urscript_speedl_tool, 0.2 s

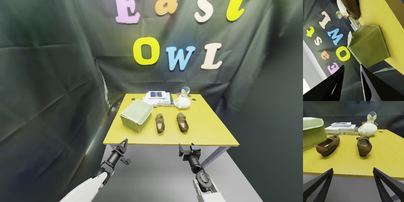R 253 633 291, -4 21 98, 100 0 4, 89. L -184 595 301, 39 0 92, -53 82 22, 36. Base. Camera 739, 0 61 79, 100 0 0

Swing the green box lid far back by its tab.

speedl(in_tool([0.000, 0.000, 0.000, 0.00, 0.00, 0.00]), a=5) # right
rq_move(2) # right
speedl(in_tool([0.000, 0.000, 0.000, 0.00, 0.00, 0.00]), a=5) # left
rq_move(154) # left
set_base([0.040, -0.028, 0.00])
